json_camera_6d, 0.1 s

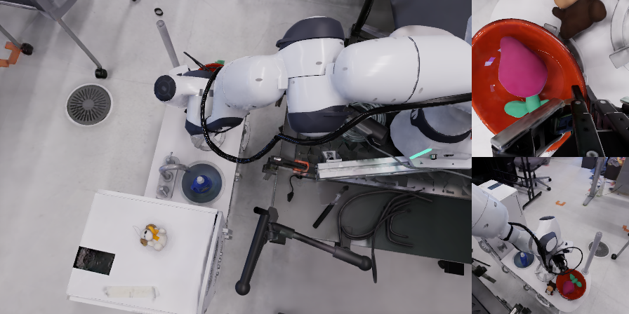R -116 -204 1255, 21 -7 98, -49 85 17, 6. Camera 1221, 0 -27 -96
{"arm": {"position": [-0.116, -0.204, 1.255], "rotation": [0.844, 0.516, -0.145, -0.493, 0.854, 0.168], "gripper": 0.006}}

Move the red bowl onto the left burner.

{"arm": {"position": [-0.119, -0.204, 1.214], "rotation": [0.856, 0.499, -0.137, -0.477, 0.864, 0.164], "gripper": 0.000}}
